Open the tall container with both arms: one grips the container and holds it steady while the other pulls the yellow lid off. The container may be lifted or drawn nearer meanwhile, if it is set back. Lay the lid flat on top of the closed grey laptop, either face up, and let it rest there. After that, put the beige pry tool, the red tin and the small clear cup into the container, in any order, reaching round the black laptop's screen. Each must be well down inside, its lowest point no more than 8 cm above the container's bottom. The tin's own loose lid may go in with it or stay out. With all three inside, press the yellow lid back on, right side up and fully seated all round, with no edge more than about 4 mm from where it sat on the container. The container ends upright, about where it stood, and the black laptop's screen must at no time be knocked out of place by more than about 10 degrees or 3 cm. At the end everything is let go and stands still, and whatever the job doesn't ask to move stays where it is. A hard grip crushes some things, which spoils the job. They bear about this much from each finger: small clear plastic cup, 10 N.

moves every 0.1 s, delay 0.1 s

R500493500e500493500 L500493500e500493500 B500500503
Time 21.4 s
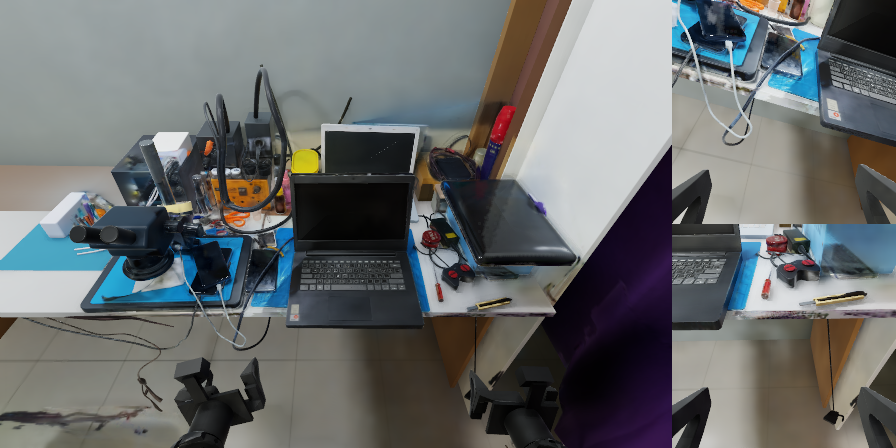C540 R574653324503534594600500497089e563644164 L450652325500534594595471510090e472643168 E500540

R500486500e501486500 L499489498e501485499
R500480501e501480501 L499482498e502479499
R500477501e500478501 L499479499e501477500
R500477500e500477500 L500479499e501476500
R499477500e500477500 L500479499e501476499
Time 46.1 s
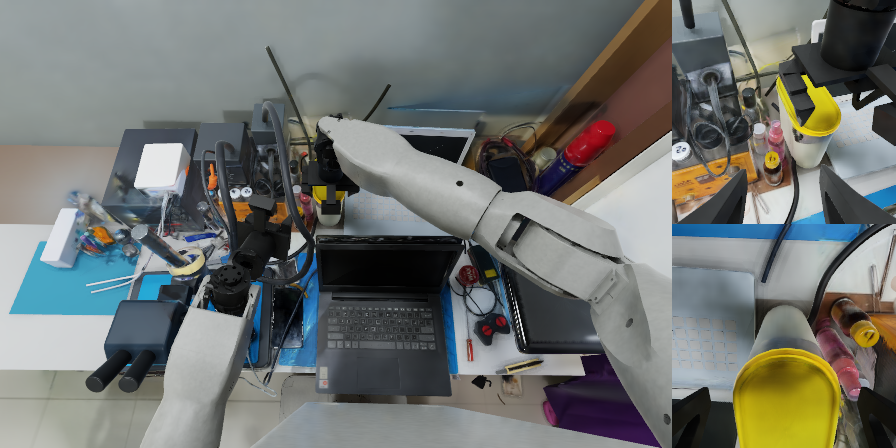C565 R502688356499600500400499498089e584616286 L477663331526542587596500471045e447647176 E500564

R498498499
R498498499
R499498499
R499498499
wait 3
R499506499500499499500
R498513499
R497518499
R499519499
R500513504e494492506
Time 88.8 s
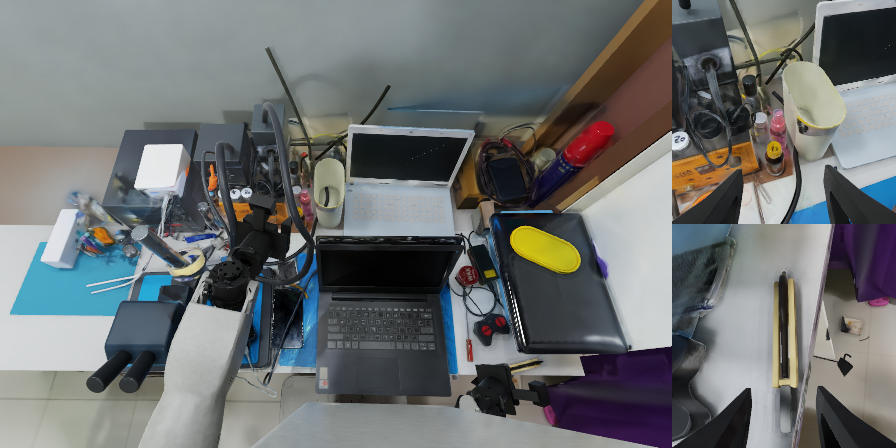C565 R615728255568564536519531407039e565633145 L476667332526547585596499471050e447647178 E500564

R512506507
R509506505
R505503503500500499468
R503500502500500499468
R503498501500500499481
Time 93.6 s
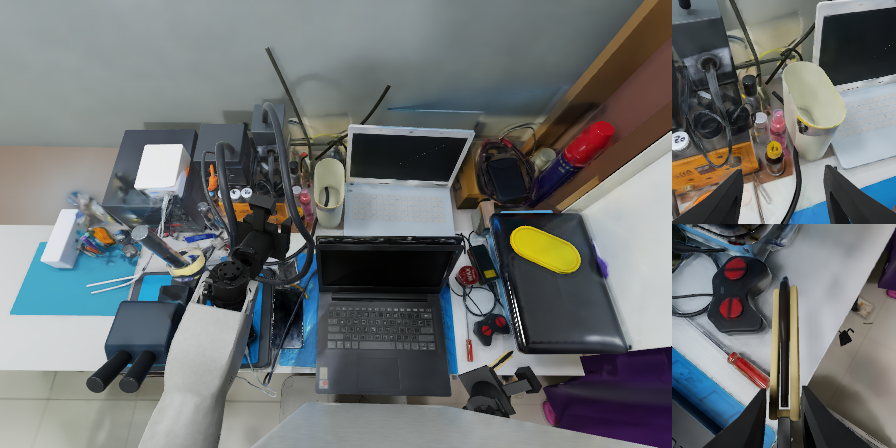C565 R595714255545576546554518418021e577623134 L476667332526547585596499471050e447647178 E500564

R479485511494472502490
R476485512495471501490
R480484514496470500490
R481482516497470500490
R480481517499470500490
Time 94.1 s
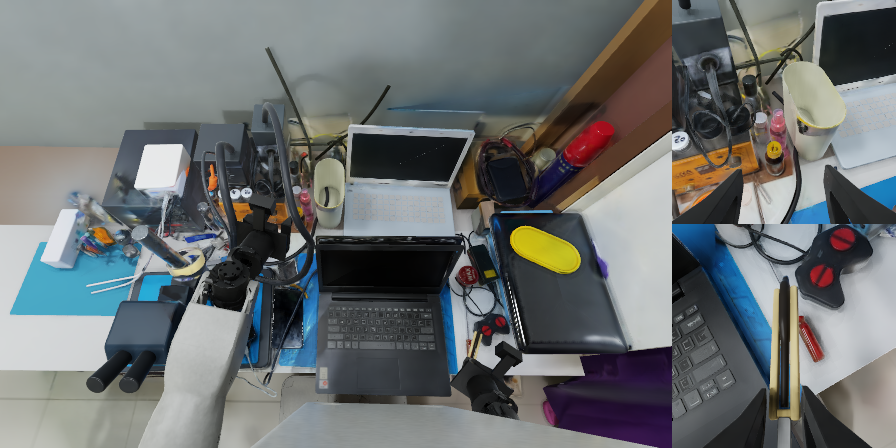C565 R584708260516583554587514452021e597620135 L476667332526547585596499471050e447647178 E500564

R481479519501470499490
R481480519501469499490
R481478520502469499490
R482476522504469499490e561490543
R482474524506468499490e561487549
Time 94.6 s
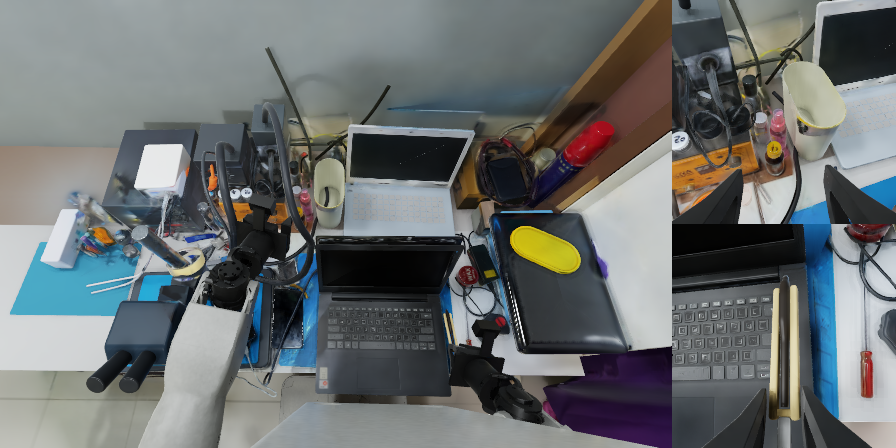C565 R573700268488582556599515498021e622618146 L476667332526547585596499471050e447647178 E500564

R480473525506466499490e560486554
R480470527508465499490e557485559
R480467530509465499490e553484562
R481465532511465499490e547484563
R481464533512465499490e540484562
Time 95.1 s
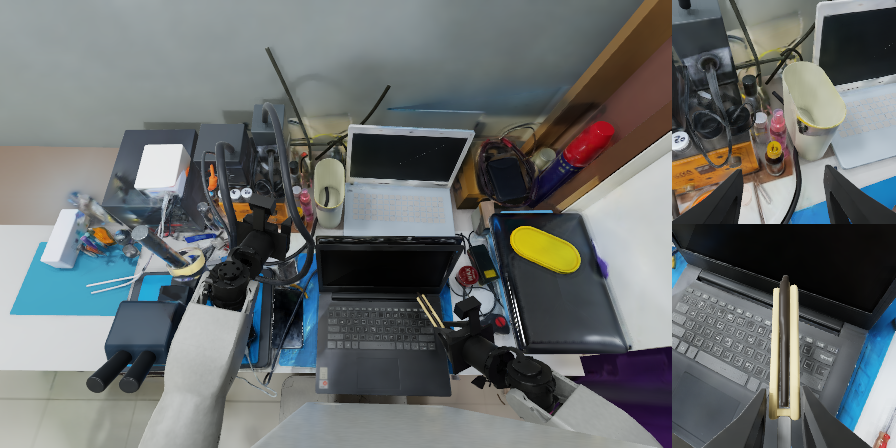C565 R562691277461576551588515545021e643614166 L476667332526547585596499471050e447647178 E500564

R484465535513469499490e531487557
R490474527510480500490e519491539
R490476525510481500490e514493535
R493484517507487500490
R491482519508486500490
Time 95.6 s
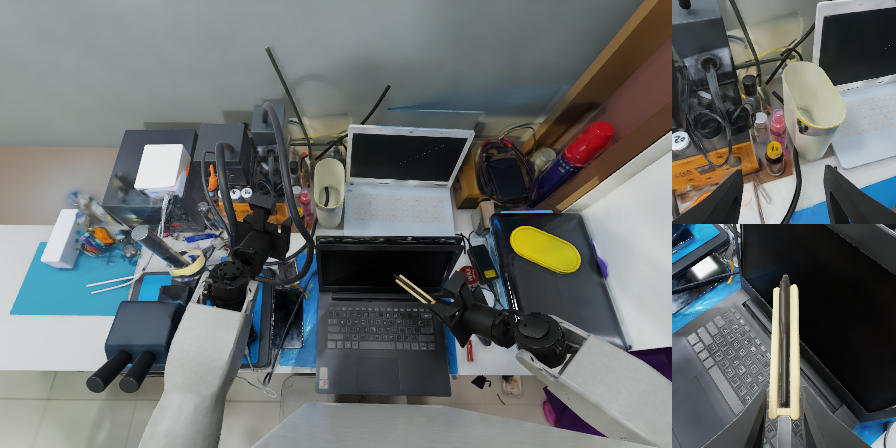C565 R555679288441568543563506578021e654610186 L476667332526547585596499471050e447647178 E500564

R494484517507490499490
R491482520508486499490
R494484518507490499490
R490481522509486500490
R494484520509490500490
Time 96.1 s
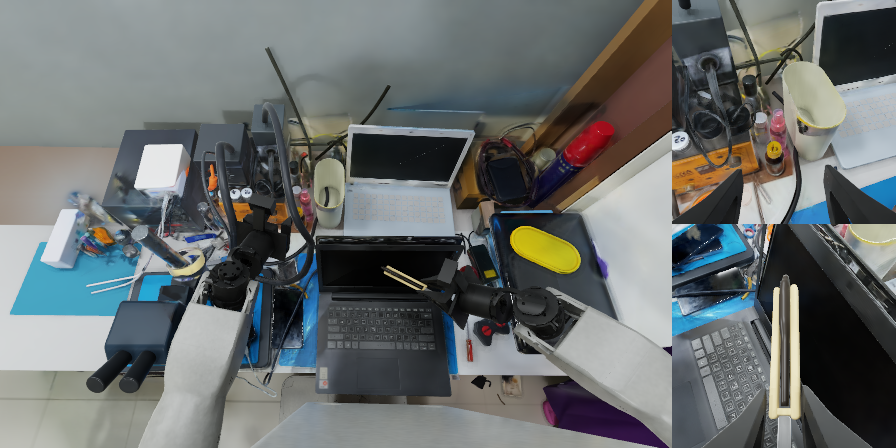C565 R550673295432564537545496589021e656610196 L476667332526547585596499471050e447647178 E500564

R490482522510487500490
R493484519508490499490
R489482523510487499490
R491484521509491499490
R487483524510488499490
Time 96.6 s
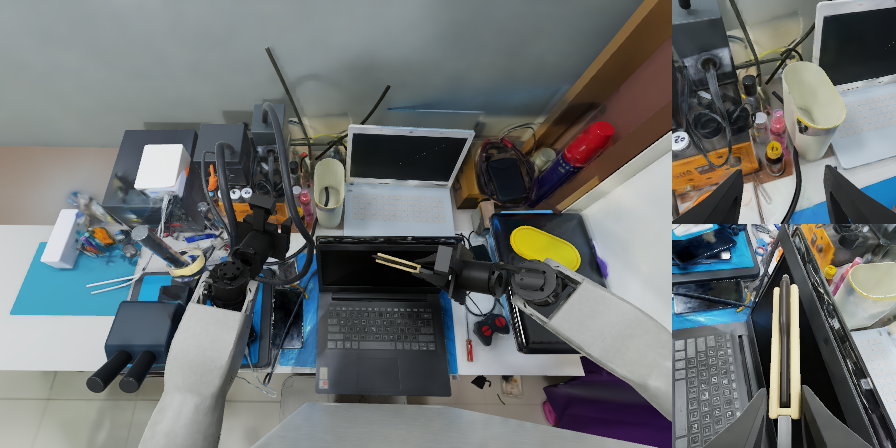C565 R546667303426560531525482595021e656612205 L476667332526547585596499471050e447647178 E500564

R490486518508490499490
R487484523511488498490
R491486522510491498490
R486484525511488498490
R489486520508491498490
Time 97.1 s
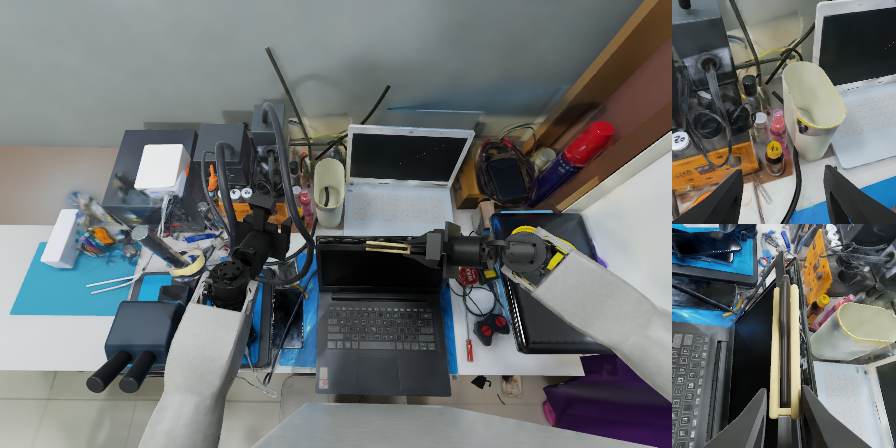C565 R541662311423558525506467594021e652615215 L476667332526547585596499471050e447647178 E500564

R486487525510489496490
R490488521509492497490
R486487526511488496490
R489488521509491497490
R485489526511489495490
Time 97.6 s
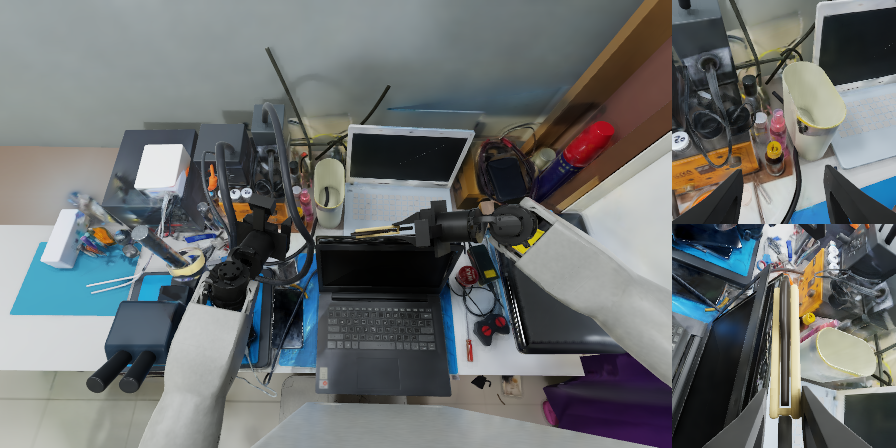C565 R535658320422560519487454588021e648618226 L476667332526547585596499471050e447647178 E500564

R488489522509492496490
R484490525510489494490
R488491520508492496490
R485493525510489493490
R489493520508492495490
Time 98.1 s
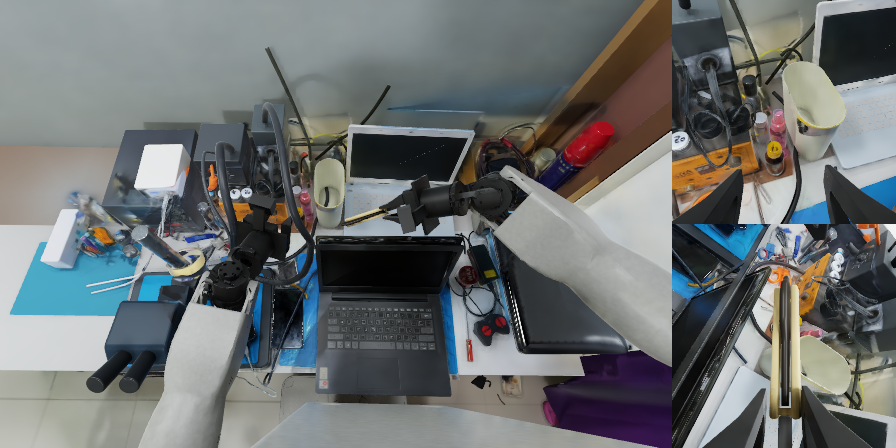C565 R529657329425565516467444576021e641621239 L476667332526547585596499471050e447647178 E500564

R484494526510488491490
R480494532512486489490
R485496527509489490490e475500532
R479490531510489491490e471499535
R477497530510484486490
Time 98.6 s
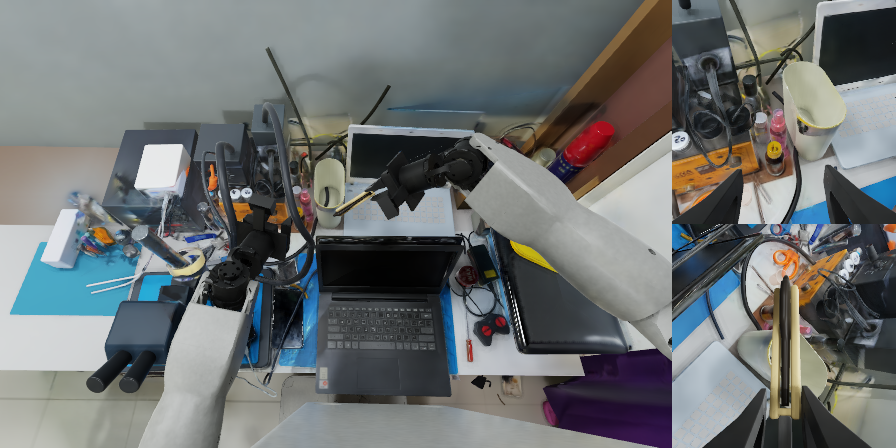C565 R522657341434574512444441558021e631621255 L476667332526547585596499471050e447647178 E500564

R477506536511482480490
R471499539511482481490
R471499540511482481490
R472502537509483480490
R475506534507484480490
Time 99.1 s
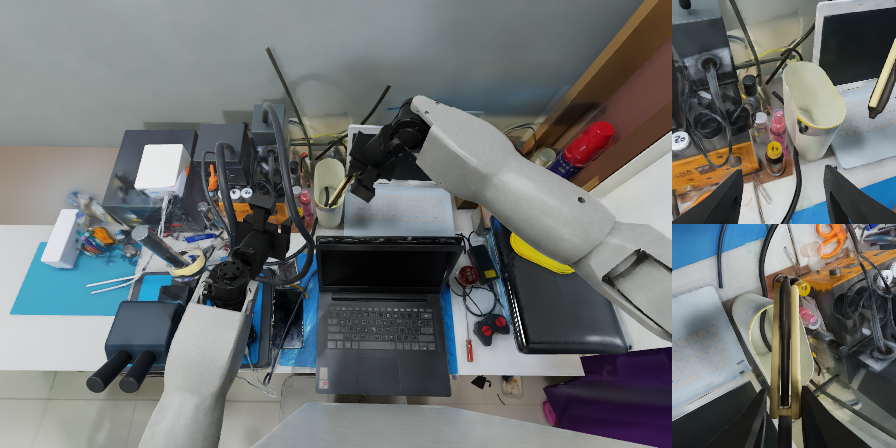C565 R514662354456590508416456531021e616617273 L476667332526547585596499471050e447647178 E500564

R476506529505486482490
R478505526504488483490
R481504522503490485490
R483503519502491486490
R485502516502493488490
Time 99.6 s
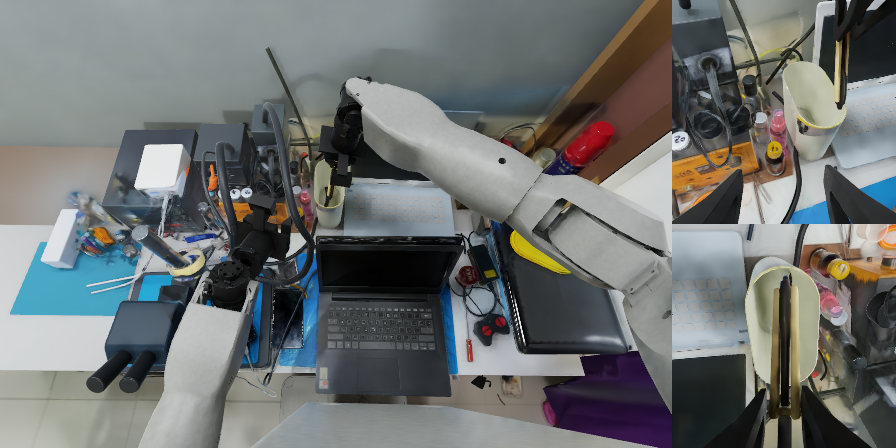C565 R505670367488599507401487505021e593610289 L476667332526547585596499471050e447647178 E500564

R488503514502494489490
R492500508501496494490
R496497504e494491506
R499496502e502492504
R502495503
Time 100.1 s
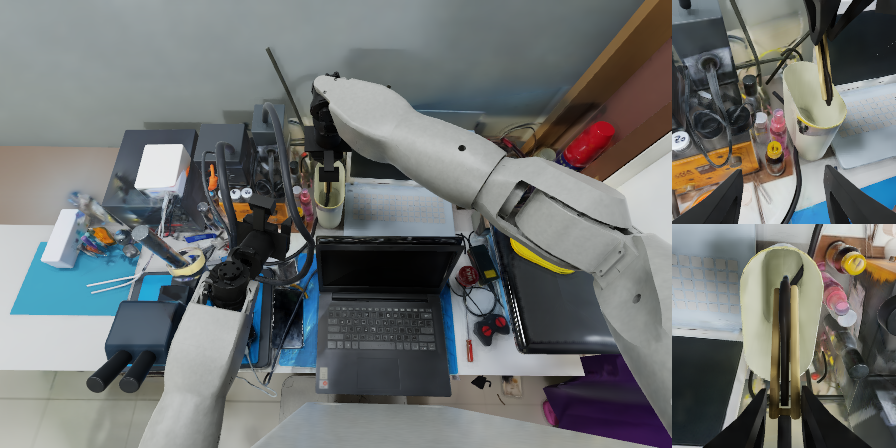C565 R501672371499600508400500497021e582607294 L476667332526547585596499471050e447647178 E500564

R502496503
R501497502
R500497501
R500498500
R500498500
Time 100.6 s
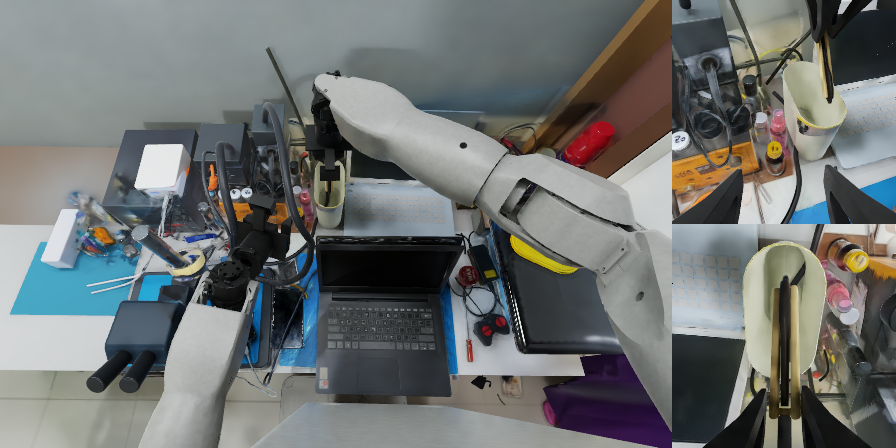C565 R501672371500600509400500497021e582606295 L476667332526547585596499471050e447647178 E500564

R500498500
R500498500
R500498500
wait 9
R499498500
hold
hold
R500498500
R499513500
R499528500500501500490
R501546499500502499490
R498557494499502500490
R496557493499502500490
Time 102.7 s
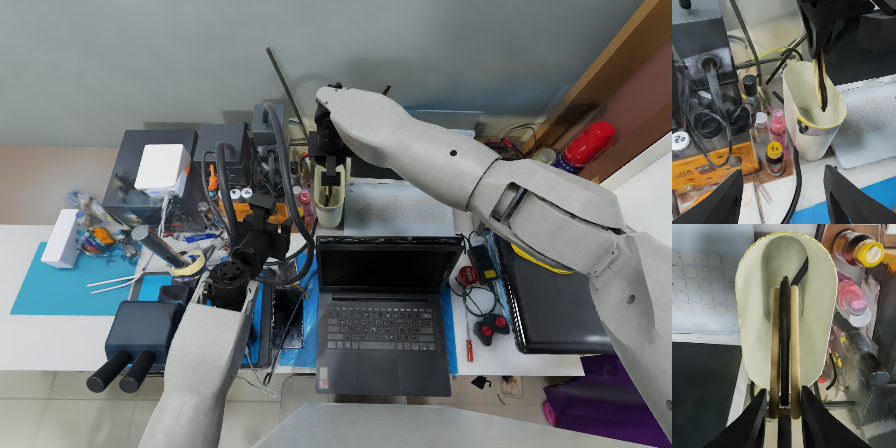C565 R502683373499600509400499499021e579608293 L476667332526547585596499471050e447647178 E500564

R497552495e477507494
R498542497e478502497
R499532500
R498522503
R498522500
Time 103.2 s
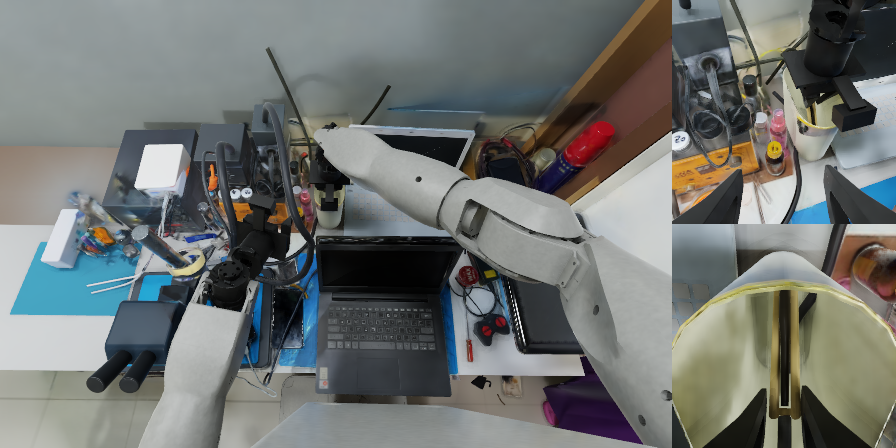C565 R502705371499600508400498501021e571612291 L476667332526547585596499471050e447647178 E500564

R498519498
R498516497
R498508497
R499502498
R499499498
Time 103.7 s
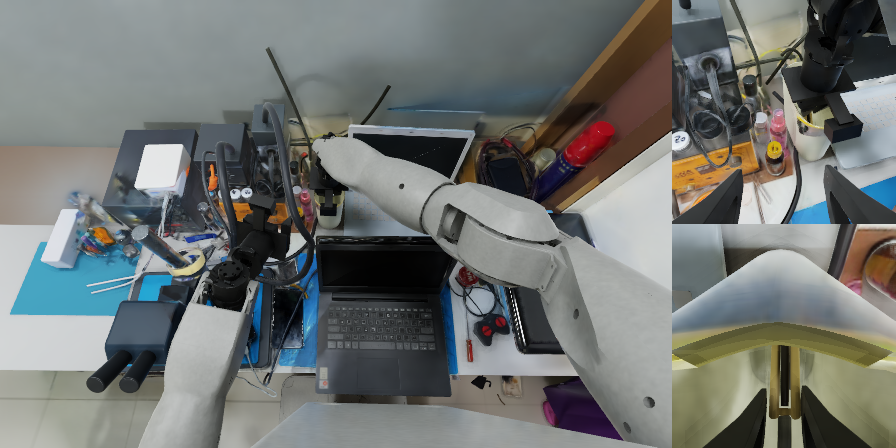C565 R501713372499600509400499502021e564614289 L476667332526547585596499471050e447647178 E500564

hold
hold
hold
hold
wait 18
R500499500500500500514
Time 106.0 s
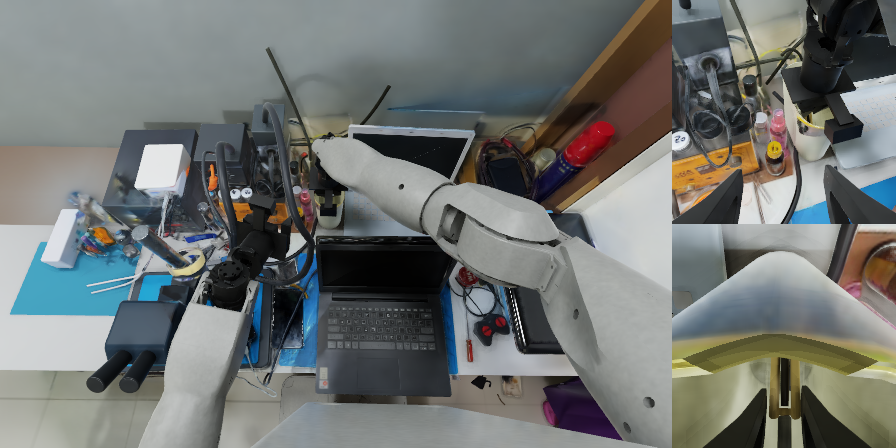C565 R501713371499600509400499501021e564614289 L476667332526547585596499471050e447647178 E500564

R500499500500500500507
R501498500500500499505
hold
hold
hold
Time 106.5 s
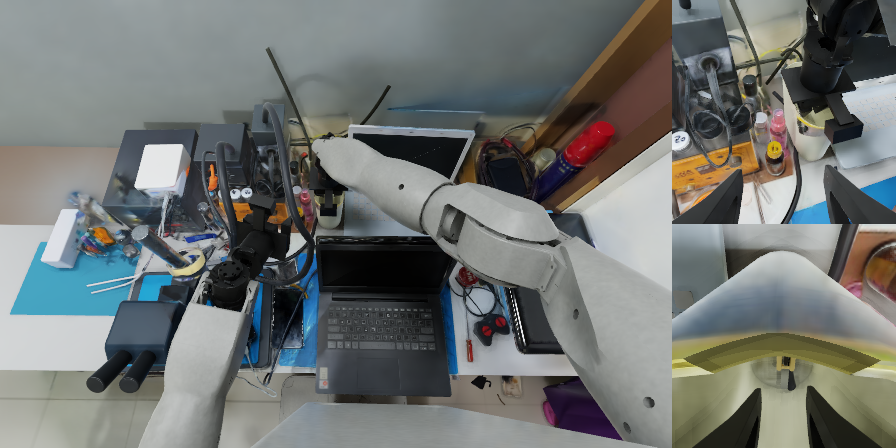C565 R501713372499600509400499501027e564614289 L476667332526547585596499471050e447647178 E500564

hold
R499493500
R499486500
R500478500
R500471502
R504461504
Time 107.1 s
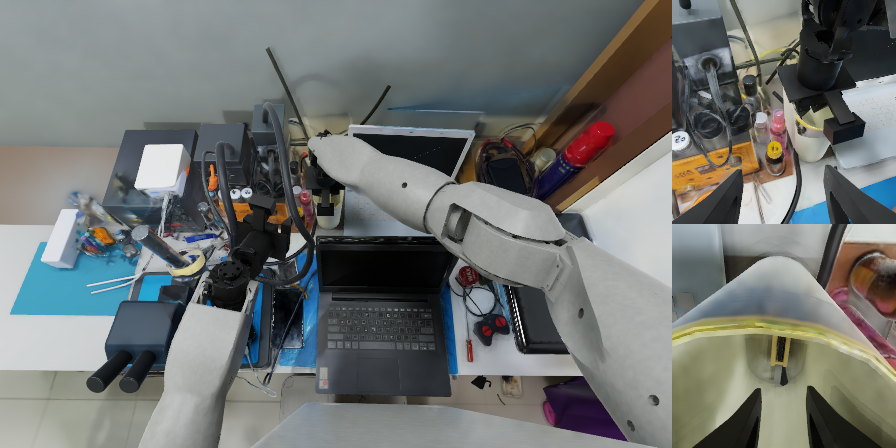C565 R499710370500600508400500500027e565613290 L476667332526547585596499471050e447647178 E500564

R505453505
R507455503502504501500e531485510
R512461502503508499500e530487507
R523475498503512497500
R527486495503515497500
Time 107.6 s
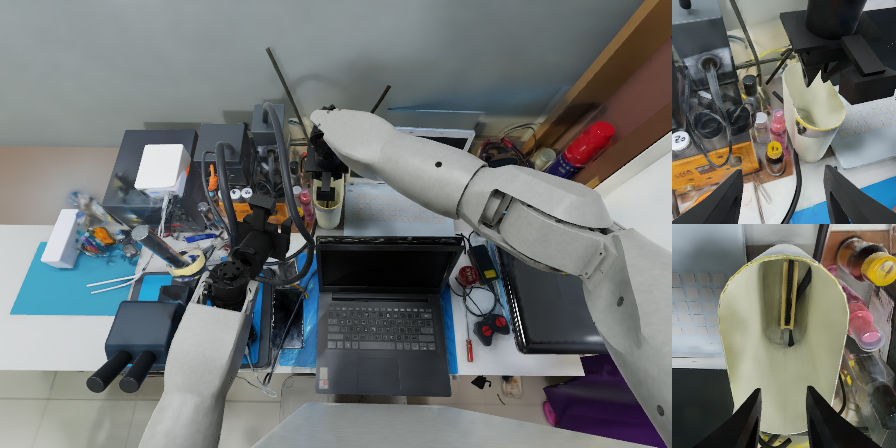C565 R502689371502599511400501507027e579609293 L476667332526547585596499471050e447647178 E500564

R534497490504519497500
R538502487504521496500
R544505485504524497508
R548506485504525497508
R552510484504526498510
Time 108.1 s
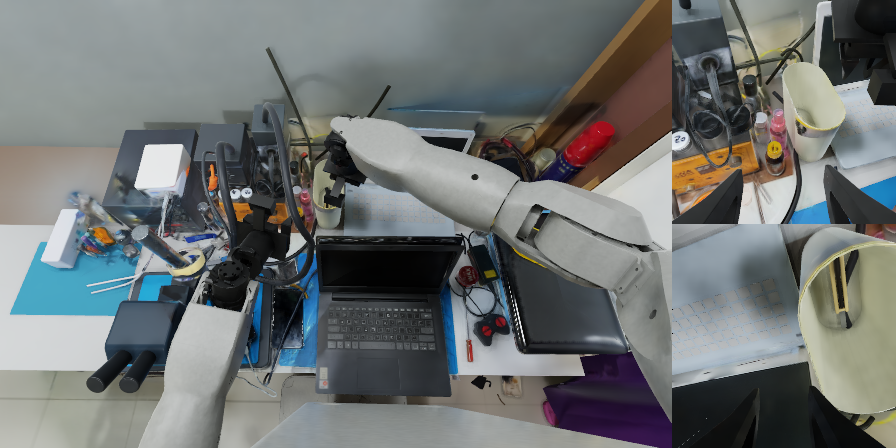C565 R518687365512598515409504541032e592612288 L476667332526547585596499471050e447647178 E500564

R555513484504526498506
R557518484502525500508
R558520483500524501506
R559523483498524502508
R559526482497523503506
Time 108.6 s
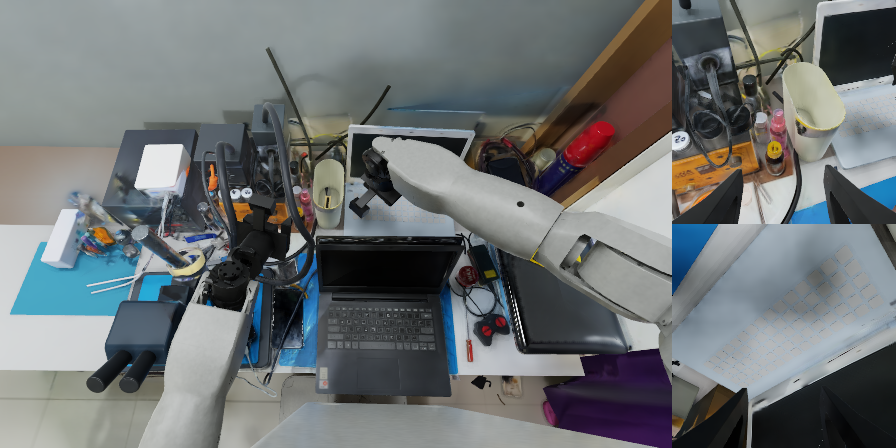C565 R542694359519597513434503575045e608617278 L476667332526547585596499471050e447647178 E500564

R558528481495522504508
R559529479494521504506
R559529479493521504508
R560530478492521504506
R558528475491521503509
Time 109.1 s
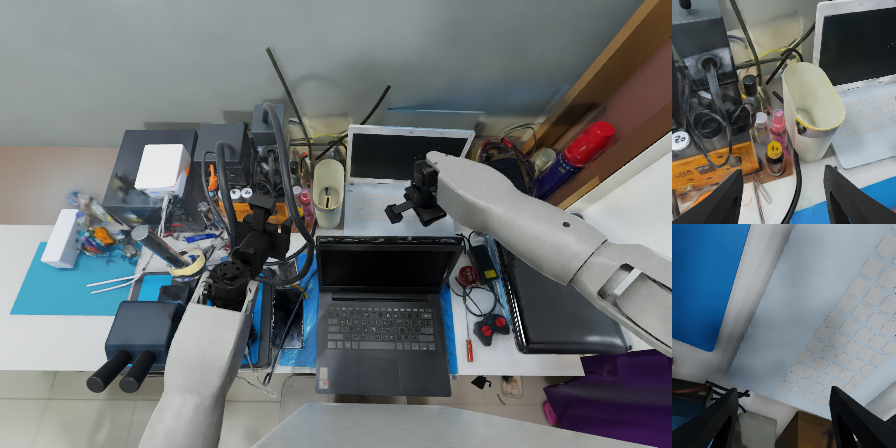C565 R565706351513599500461505592056e619621267 L476667332526547585596499471050e447647178 E500564

R555525473491520502506
R549518469493519501508
R545511466494518500505e522502470
R536502463497516498505e526500466
R526496461500514497500
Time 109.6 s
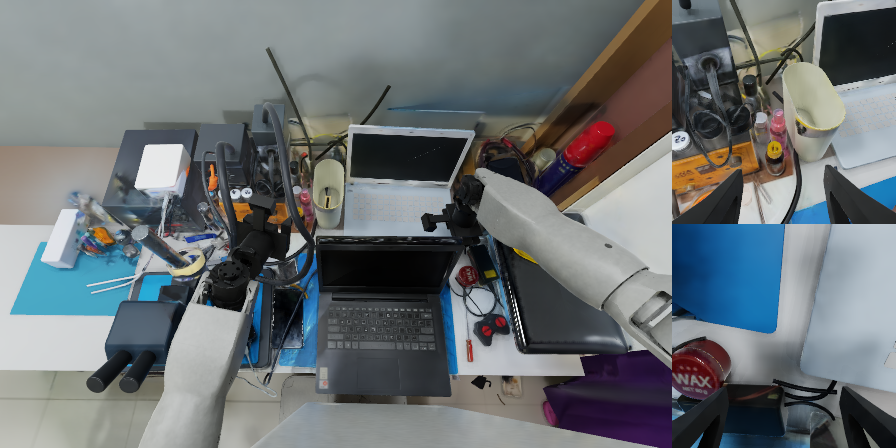C565 R591716338506599485495515599068e630622254 L476667332526547585596499471050e447647178 E500564

R515493461502510497500
R512492464503508496500
R509502473503506496500
R507512481502504497500
R505517489
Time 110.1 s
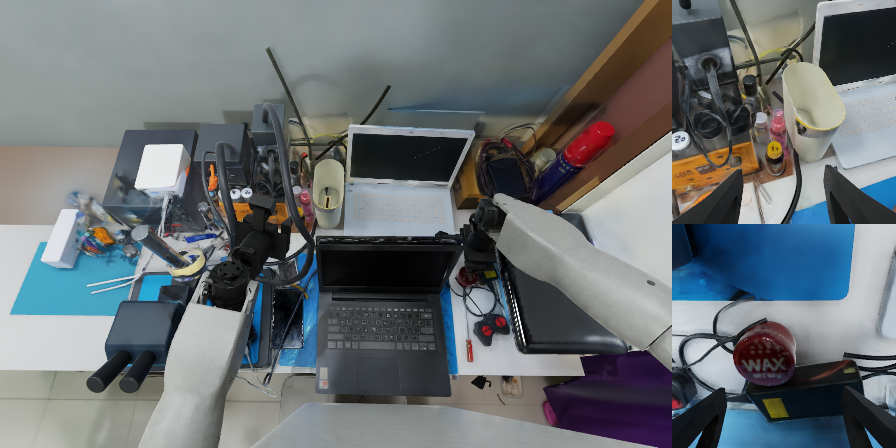C565 R597715322509599488511511599070e640621241 L476667332526547585596499471050e447647178 E500564

R503517493
R501510498
R500503499
hold
R501497500
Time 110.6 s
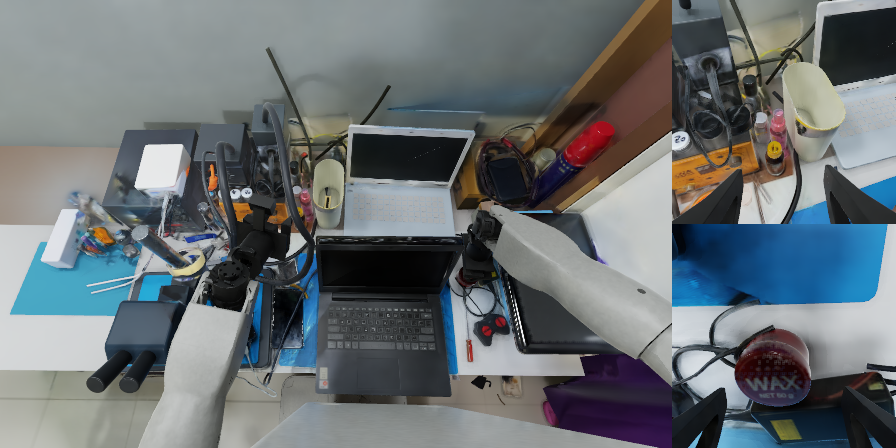C565 R598721319510599487513511599070e638623239 L476667332526547585596499471050e447647178 E500564

R501497501
R500498500
hold
hold
R501498500
R501498501
R500498501
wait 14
R502506495
R505514491500500501500
R505519490
R504521488
R499516492
R498513496
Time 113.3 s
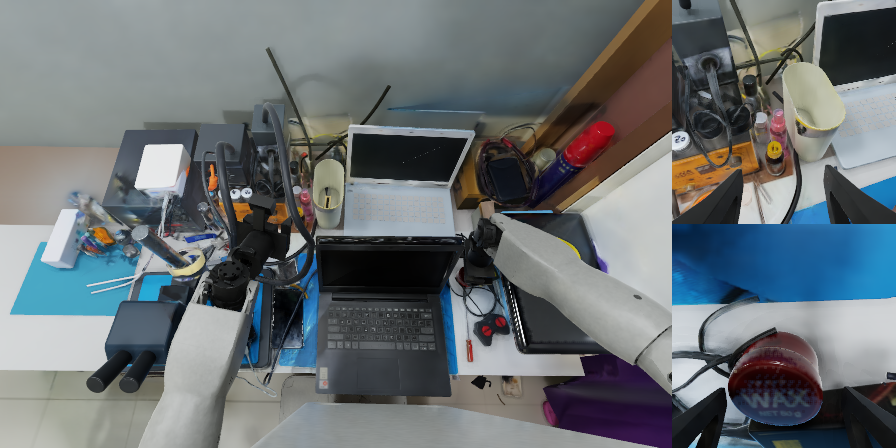C565 R600727318510599488513511599070e638625237 L476667332526547585596499471050e447647178 E500564

R498507497499499501470
R498502498499499501470
R498500498500500501483
R499499498500500501485
R498500498499500500485
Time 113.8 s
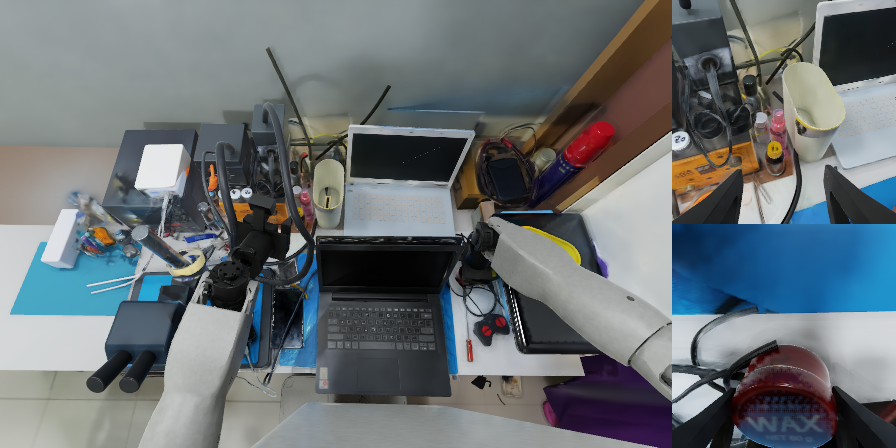C565 R600730317509599488512511599056e636626237 L476667332526547585596499471050e447647178 E500564

R499500498499500500485
R499499498
hold
R499499499
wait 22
R499492500
R499486501
R499477505
R500471511
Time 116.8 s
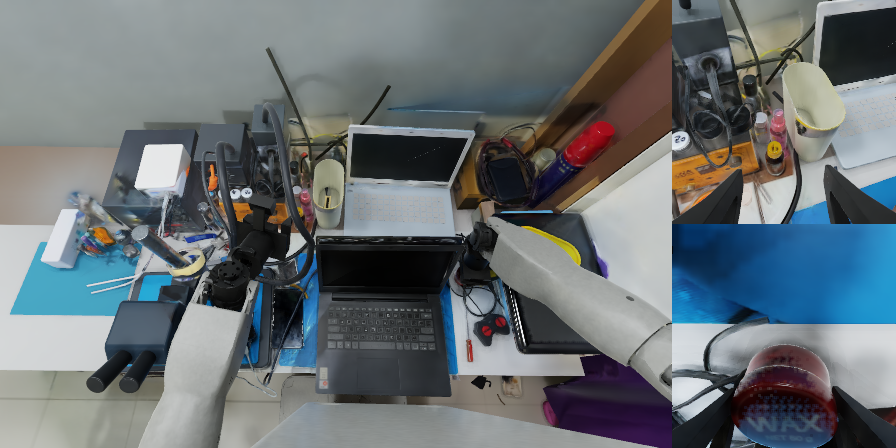C565 R598729316508599487511512599056e636626237 L476667332526547585596499471050e447647178 E500564

R501467522
R498465530
R492472542501500501490
R488480551500500502490
R470479555500500503490
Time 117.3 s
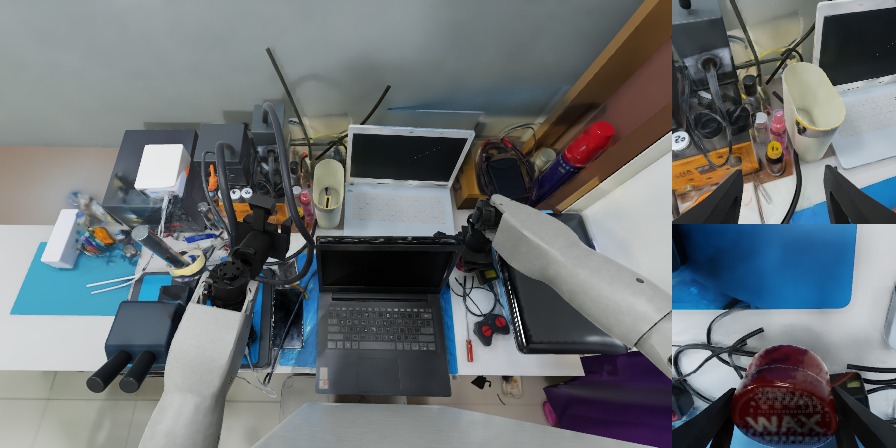C565 R596718326507599485512515598056e636623244 L476667332526547585596499471050e447647178 E500564

R454473553501499503490
R443467548502498503490
R440465543504498502490
R440465536504499502490
R440466532504499501490
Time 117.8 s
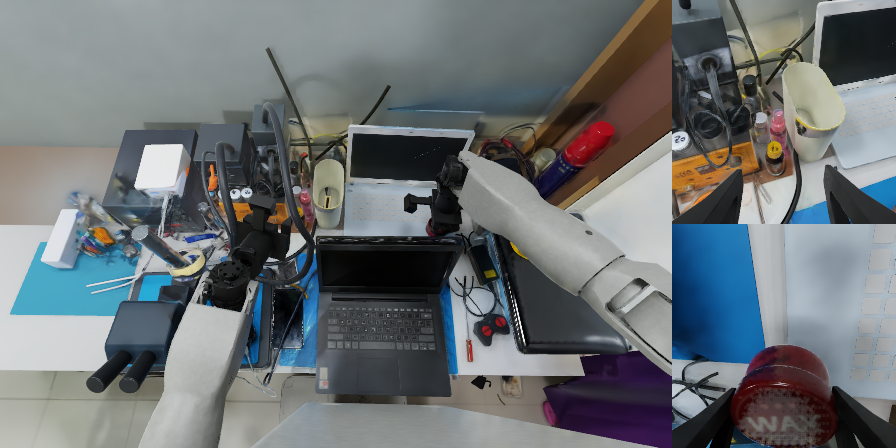C565 R573707346502599485509515598056e620624262 L476667332526547585596499471050e447647178 E500564

R439467529504498501490
R437467528505498501490
R436467526506498501490
R436468525506498501490
R435470524505498501490
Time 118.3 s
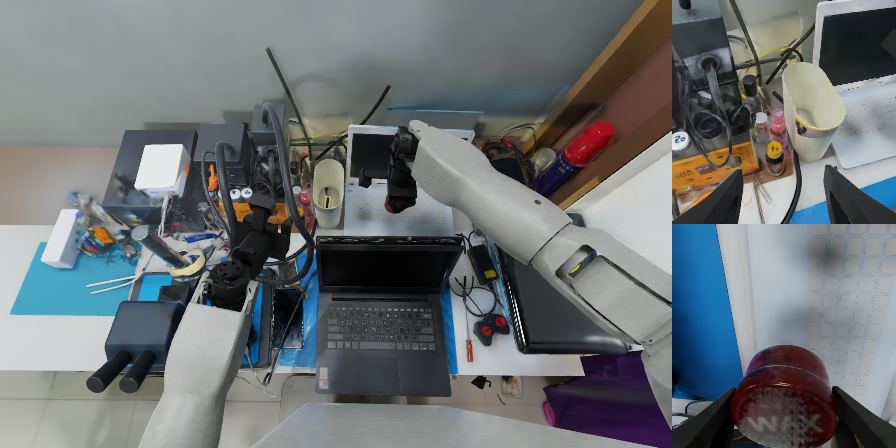C565 R543695357501600491506509599056e603623274 L476667332526547585596499471050e447647178 E500564

R435471524505498501490
R436473524505498502490
R438476523505498502490
R448482520505499502490
R458486517504499501490
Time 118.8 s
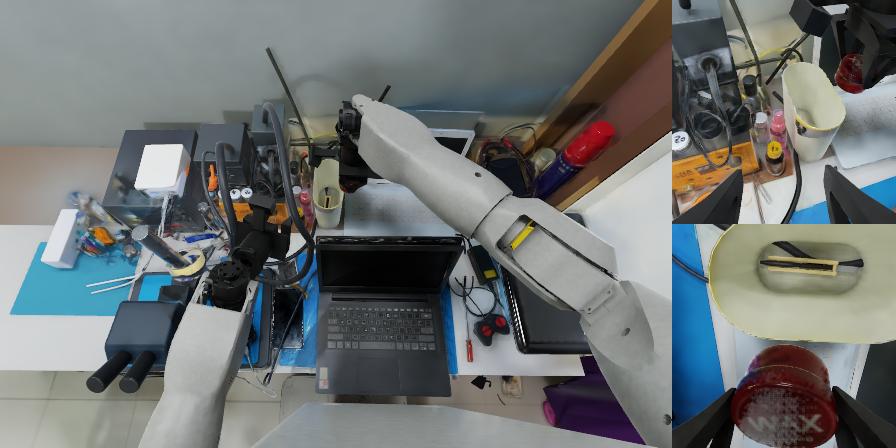C565 R515686365498600495502505600056e583620284 L476667332526547585596499471050e447647178 E500564

R468491514503500501490
R477494515503500501490
R488494511
R497493506
R503494505
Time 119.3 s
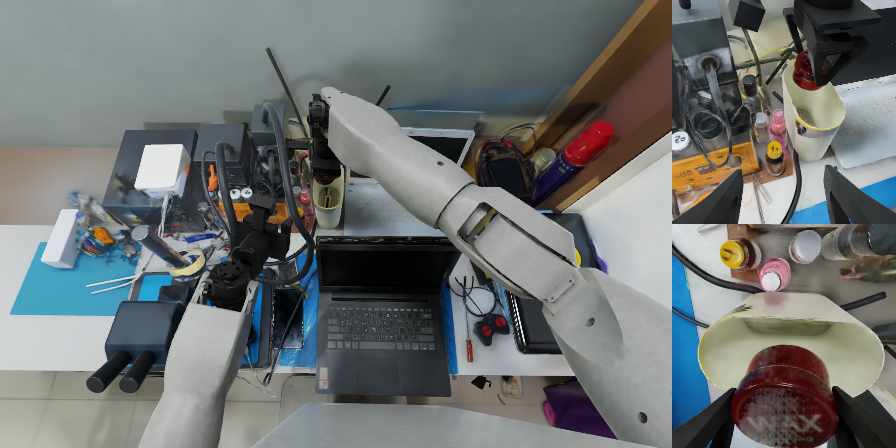C565 R499685370496600499500501600056e569617287 L476667332526547585596499471050e447647178 E500564

R505494506
R504494505
R504494505
R504495504
R502496503
R501497501
